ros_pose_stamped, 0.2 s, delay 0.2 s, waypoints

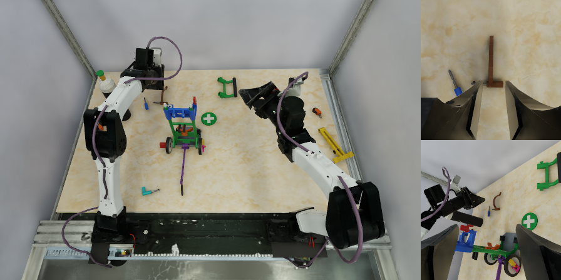R 396 -147 265, 91 41 -9, 16 -55 -82, 76. L 589 212 115, 71 -8 -70, -10 -99 0, 30. Camera -158 -46 946, 49 4 -87, 1 -100 -4
right_pose: {position: {x: 0.3957, y: -0.1469, z: 0.2650}, orientation: {x: -0.711, y: 0.202, z: -0.517, w: 0.432}}
right_gripper: {position: 0.0755}
left_pose: {position: {x: 0.5893, y: 0.2117, z: 0.1148}, orientation: {x: 0.920, y: -0.047, z: 0.387, w: 0.022}}
left_gripper: {position: 0.0305}

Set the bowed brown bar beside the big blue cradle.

right_pose: {position: {x: 0.3950, y: -0.1471, z: 0.2649}, orientation: {x: -0.713, y: 0.200, z: -0.513, w: 0.433}}
right_gripper: {position: 0.0757}
left_pose: {position: {x: 0.5937, y: 0.2144, z: 0.0980}, orientation: {x: 0.920, y: -0.058, z: 0.386, w: 0.026}}
